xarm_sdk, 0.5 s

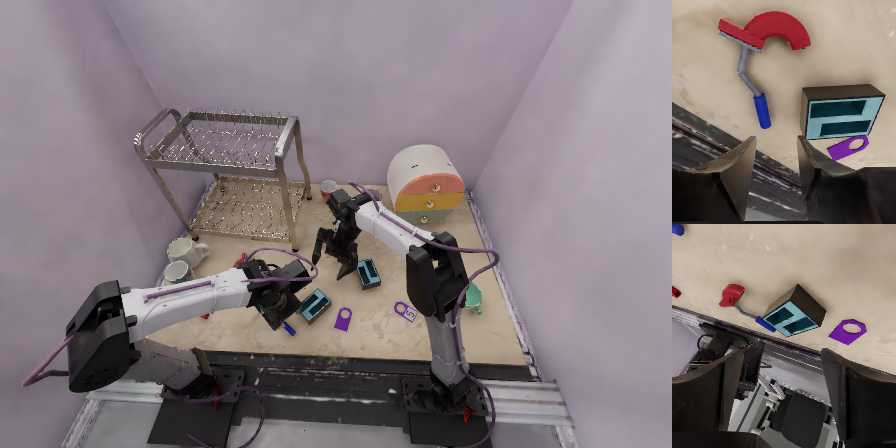R 289 4 116, -13 41 -90, -12 -91 -40, 78. L 164 106 73, 23 10 -97, 71 -69 10, 41. Camera -91 -47 801, 63 4 -78, 4 -100 -1
right.set_servo_cartesian([288.9, 3.9, 116.1, -156.1, 9.5, -3.3])
right.set_gripper_position(745)
left.set_servo_cartesian([164.4, 106.4, 73.5, 174.1, -13.2, 47.2])
left.set_gripper_position(388)

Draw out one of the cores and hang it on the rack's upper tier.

right.set_servo_cartesian([290.7, 7.0, 121.2, -154.6, 8.7, -3.0])
right.set_gripper_position(747)
left.set_servo_cartesian([150.6, 105.2, 59.6, 180.5, -11.9, 51.8])
left.set_gripper_position(380)
